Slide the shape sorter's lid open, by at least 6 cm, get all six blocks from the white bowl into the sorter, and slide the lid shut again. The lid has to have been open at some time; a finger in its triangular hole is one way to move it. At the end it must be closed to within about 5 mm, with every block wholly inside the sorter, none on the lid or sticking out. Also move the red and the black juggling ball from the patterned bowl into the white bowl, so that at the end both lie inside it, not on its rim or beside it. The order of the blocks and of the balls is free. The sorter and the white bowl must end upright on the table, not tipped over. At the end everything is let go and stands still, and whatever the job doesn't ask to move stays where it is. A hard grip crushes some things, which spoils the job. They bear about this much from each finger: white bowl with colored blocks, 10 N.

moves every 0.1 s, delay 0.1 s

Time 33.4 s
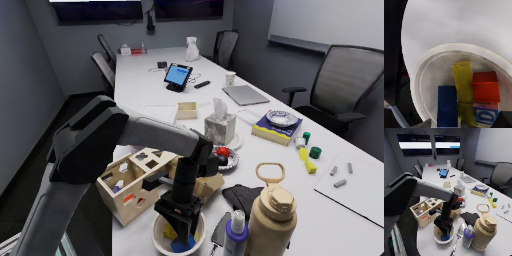C532 R493629316478590463541543581043

hold
hold
hold
R500499501500500500476
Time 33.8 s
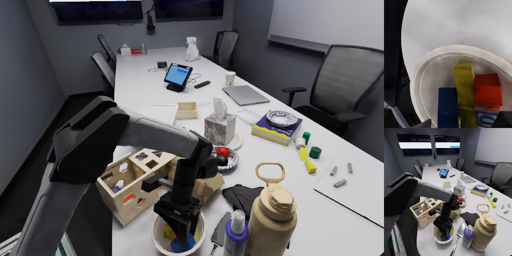C532 R492630316478590463541543580043

R500499501500500500476
R500499500500500500489
R500499501500500500494
R500499501500500500494
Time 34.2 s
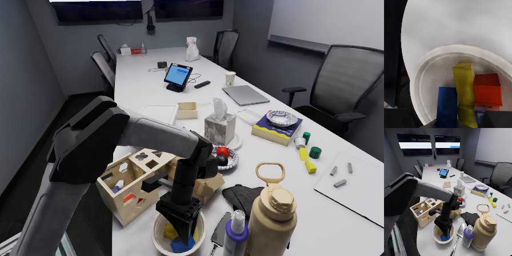C532 R492630316478590463541543580026

R500499501500500500494
R500487500500500500504
R500476500
R501453501503500494500
R501433502506500488500
R494426507510512485500
R485430510511524485500
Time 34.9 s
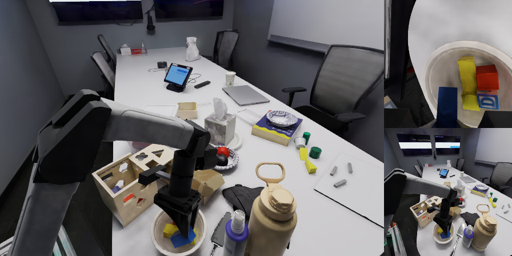C532 R493619316483593467544537582026

R474446517514538489500
R464458522518547493500
R457463526520554497500
R454462529522557498500
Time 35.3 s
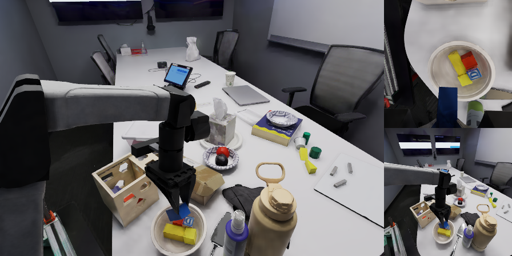C532 R487600321490599487576516563026

R449465535520558499500
R444470539518559501500
R437481546518558500500
R432491550519558497500
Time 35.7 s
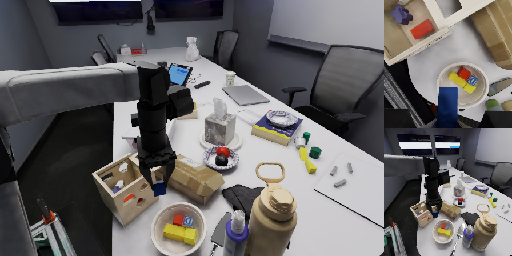C532 R474591330494600507597505523026

R430498551519558495500
R434498554520559493500
R448497551519556491500
R458498547518553491500
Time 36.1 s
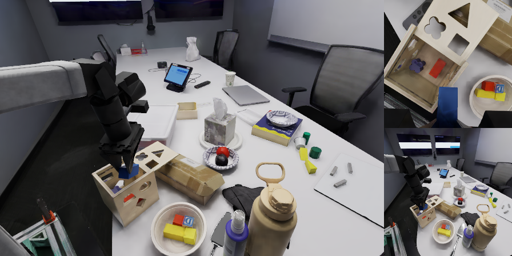C532 R446591345509597523596498472026

R473499536515544493500
R482499527512536495500
R493497517509526496500
R498497510506519497500
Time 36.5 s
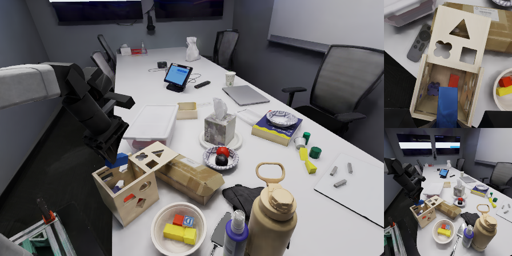C532 R438591354522593527583496445026

R500498505504512498500
R500498503503507499500
R500499502502504500500
R500499502502503500500
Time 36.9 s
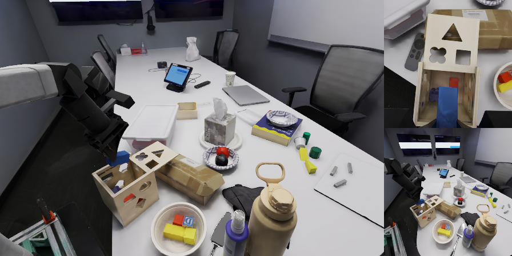C532 R438591356527592527577496436026

hold
hold
hold
hold
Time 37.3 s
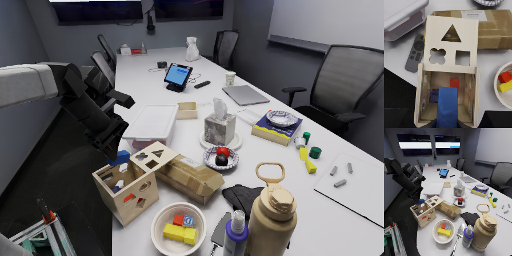C532 R438591356528592528576497435026

hold
hold
R499509501501499502500
R499519503501498505500
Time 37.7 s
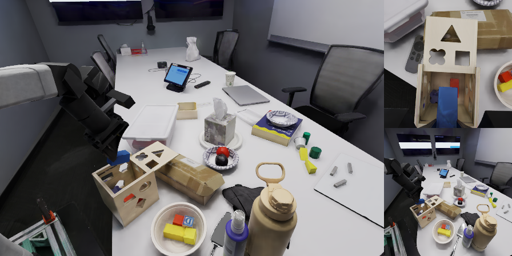C532 R438591356528592528575497434026

R499537506502497510500
R499548511504496514500
R499557514505495514500
R498560517506494512500
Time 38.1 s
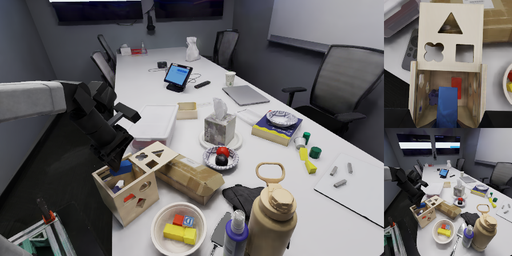C532 R438605355520594528574504433026

R497557518505494508500
R499551517505495505500
R501536517506496502500
R502526515505497501500
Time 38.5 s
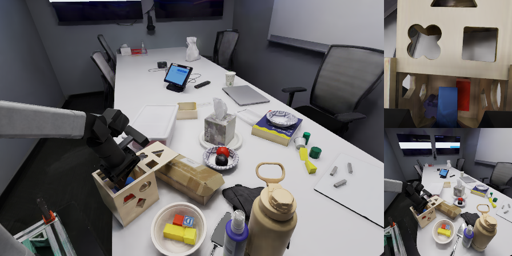C532 R436622356513595529575509435026

R502514513504497501500
R502509509503497501500
R500507505501497502500
R499507501500498502500
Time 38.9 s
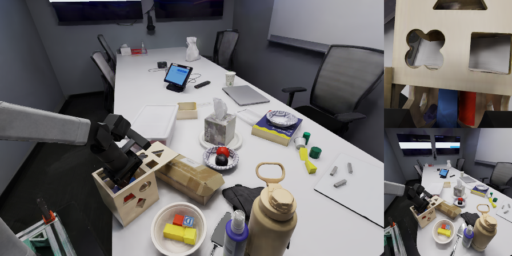C532 R437624359515593534576512436026

R499507500499498502500
R499507499498498502500
R499506499498498502500
R499504499
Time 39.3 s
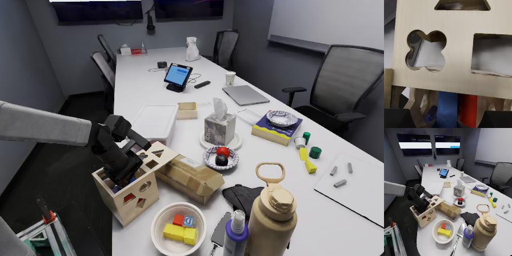C532 R437625360513593534576512436026

hold
hold
hold
R499501499499500501514
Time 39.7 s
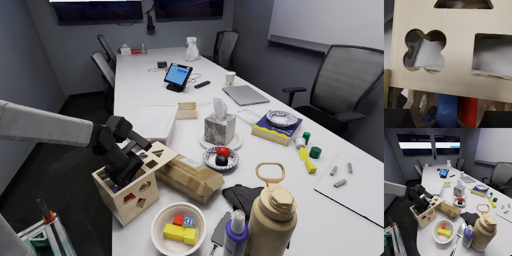C532 R437625360513593534577513437026

R499501499499500501513
R498500499499500501510
R500498500
R501496501
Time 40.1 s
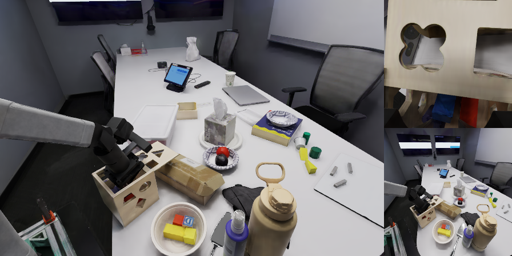C532 R437626359511594532577512437037

R501496502
R501496502
R502487502
R502477502
